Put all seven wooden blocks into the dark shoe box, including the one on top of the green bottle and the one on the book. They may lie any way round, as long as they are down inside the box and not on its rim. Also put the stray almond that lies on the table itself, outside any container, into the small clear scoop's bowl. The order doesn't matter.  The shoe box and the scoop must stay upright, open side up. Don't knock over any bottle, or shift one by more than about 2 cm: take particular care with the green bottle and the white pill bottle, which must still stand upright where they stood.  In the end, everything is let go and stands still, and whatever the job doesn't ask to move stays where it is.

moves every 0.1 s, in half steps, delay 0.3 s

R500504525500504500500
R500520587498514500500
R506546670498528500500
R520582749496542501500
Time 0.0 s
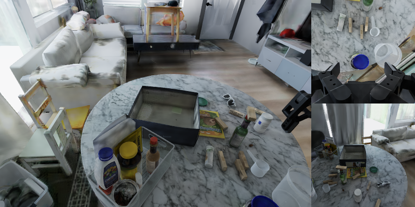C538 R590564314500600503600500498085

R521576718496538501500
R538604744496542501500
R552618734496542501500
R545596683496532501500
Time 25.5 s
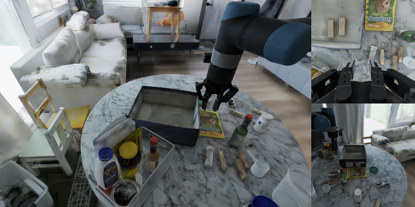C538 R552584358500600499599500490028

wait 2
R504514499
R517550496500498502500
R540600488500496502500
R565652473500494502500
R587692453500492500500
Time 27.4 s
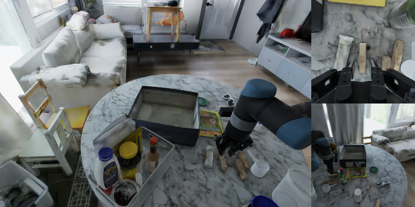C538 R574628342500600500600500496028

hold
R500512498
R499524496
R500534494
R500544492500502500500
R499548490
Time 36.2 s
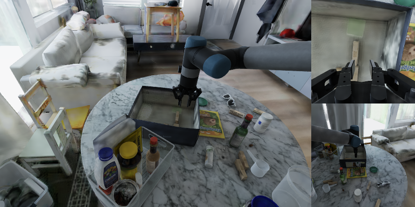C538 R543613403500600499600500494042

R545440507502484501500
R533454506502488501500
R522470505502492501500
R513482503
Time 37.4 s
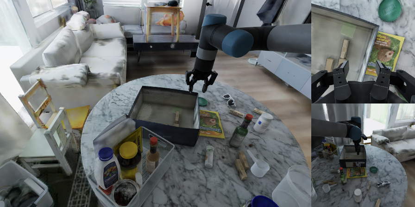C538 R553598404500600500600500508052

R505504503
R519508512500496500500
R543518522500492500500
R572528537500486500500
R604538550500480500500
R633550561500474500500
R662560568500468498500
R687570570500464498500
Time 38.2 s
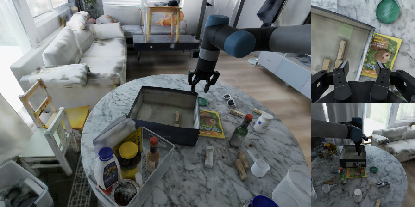C538 R559599407500600500599500512052

R709578568500460498500
R727584564500456498500
R741586556500454498500
R687570539500464498500
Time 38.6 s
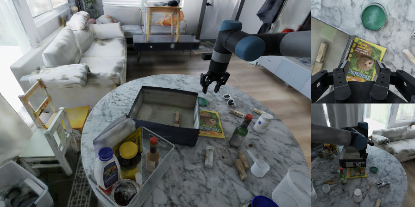C538 R578606415500600500597500525052

R691570529500464498500
R695570520500464498500
R710574512498462499500
R720576505498460499500
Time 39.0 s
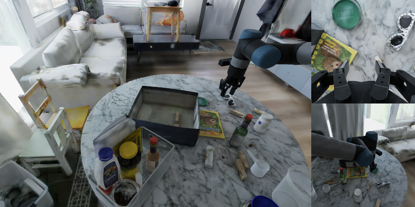C538 R604614421500600500591500542052

R718576496498460499500
R706572489500462500500
R685566481500464500500
R658558480500470500500
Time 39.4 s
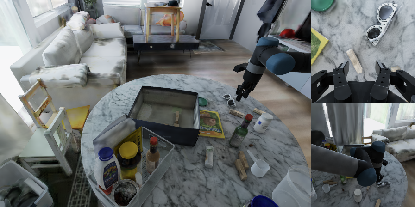C538 R628621423500600500583500555052

R627548480500474500500
R591536485500482500500
R559526489498488500500
R533520493498494499500
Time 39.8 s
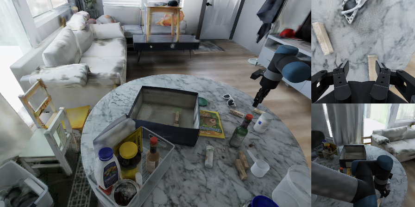C538 R650628421500600500575500567052

R517514496
R508512498
R506512499
R504510499
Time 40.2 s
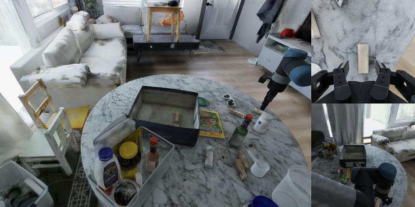C538 R656630420500600500571500570052

R504510499
R502506500
hold
hold
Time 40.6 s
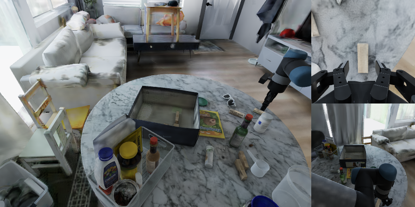C538 R657631419500600500571500570052

hold
hold
hold
hold
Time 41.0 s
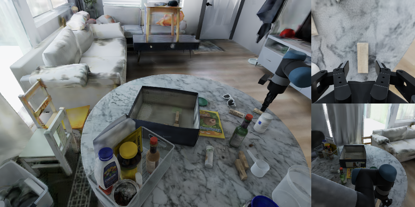C538 R657632419500600499571500570052

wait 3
R500510502
R499522502502498501500
R499534502
R498544500
R498548499
R498544499
R497540497
R499530496
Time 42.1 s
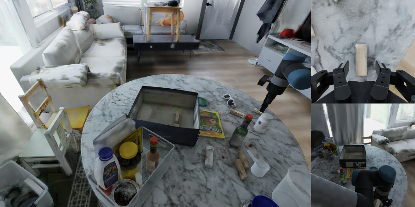C538 R657635420500600501571499571052

R499522494
R499516494
R499514494
R499512494498498500460
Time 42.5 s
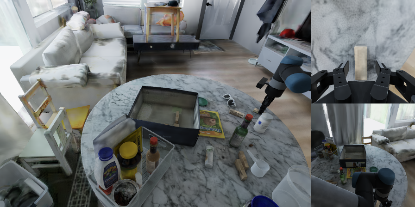C538 R657638420500600501571499571052

R499510496498498500460
R499510496498498500460
R499506496
R491488496498500500461
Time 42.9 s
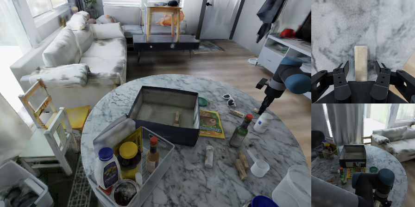C538 R657639420500600501570499571052

R484470496498500500475
R459444494498498500477
R436418492500496500477
R409396490502492500477
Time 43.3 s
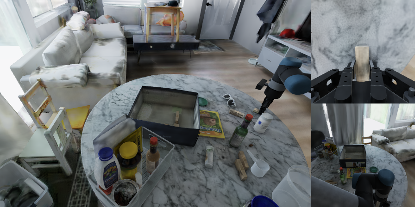C538 R657639420500600500570500571023

R387380488502490500490
R370372486502486500490
R396398489502488500490
R390396489502488500490
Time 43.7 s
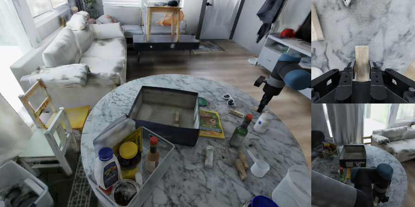C538 R649631418500600499568501573023

R384396489502486500490
R370388486502486500490
R396408489502488500490
R389404487502488500490
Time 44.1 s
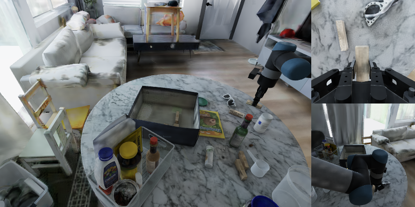C538 R635620416500600499564501577023

R383400487502486500490
R368392484502486500490
R393410486502488500490
R387406486504488501490
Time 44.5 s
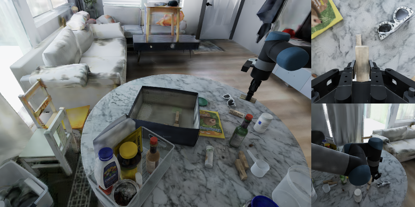C538 R622610415500600498560501580023

R380402483504486501490
R367394482504484501490
R391412487502488500490
R386408484502488500490
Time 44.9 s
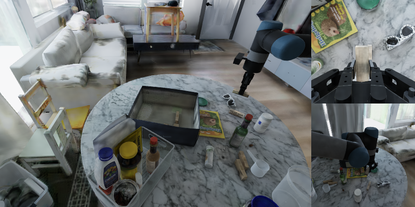C538 R608600413500600499555501583023

R382406483502488500490
R382406483502488500490
R382406483502486500490
R397418485502488500490
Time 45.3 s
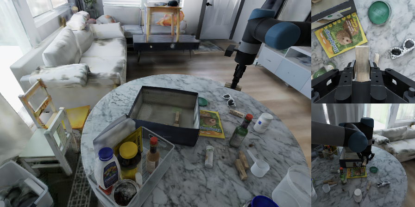C538 R594591411500600499550501586023

R414432487502490500490
R432446491502492500490
R446458491
R464470495
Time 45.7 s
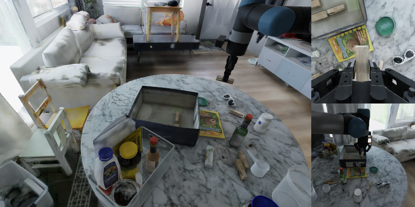C538 R581581409500600499546501589023

R476478496
R487484497
R492488500
R496492499
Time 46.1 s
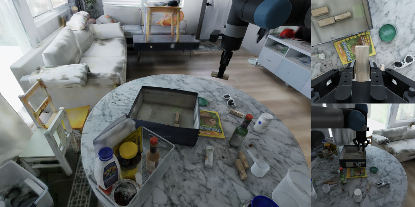C538 R575577408500600500544500590023

R498494500
R500496500
hold
hold
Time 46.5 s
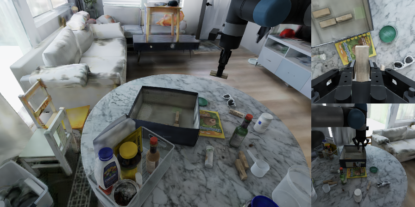C538 R574576408500600500544500590023

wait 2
R469530506500496500490
R386608513500484500490
R279712507500470500490
R293698506500472500490
R335660499500478500490
R290710471500472500490
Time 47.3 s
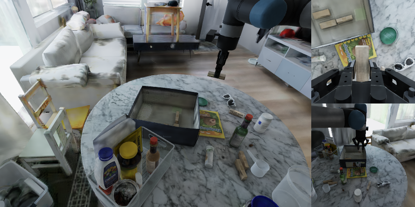C538 R567582409500600500540500591023

R340662473500480500490
R296716445500472500490
R343668451500480500490
R354660447500480502490
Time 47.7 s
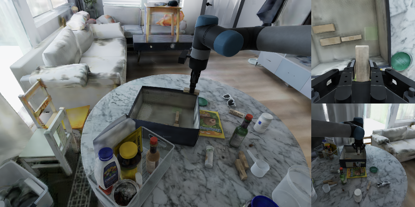C538 R543606408501600500530500595023

R401612459500486502490
R435574473500492502490
R463542485
R481524490
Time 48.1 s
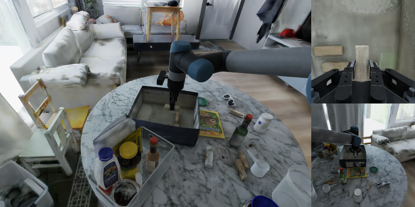C538 R524626402500600500521500598023

R490514494
R493508498
R495506497
R498504499
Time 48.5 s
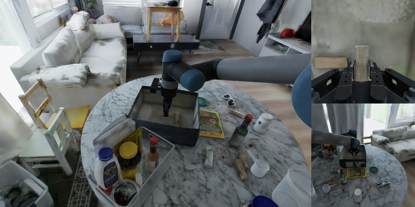C538 R520630401500600500520499598023

hold
hold
hold
hold
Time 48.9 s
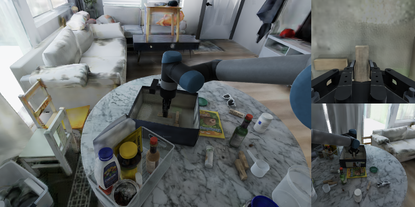C538 R519631401500600500520500598023

hold
R502510501
R502522501
R502534501
R502538500
R502534500
R502528500
R502520500500500498515
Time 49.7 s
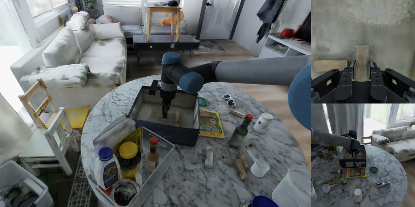C538 R519634401500600500520500598023

R502516500500500498515
R502510500500500498515
R502504501500500500515
R507484502500500500512
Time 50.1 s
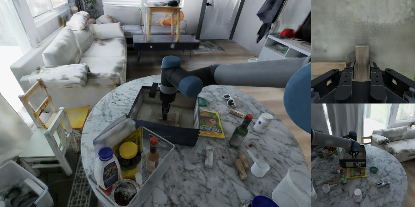C538 R519637400500600500520500598023

R513466503
R535438508
R556414510500502500500
R586394513502508500500
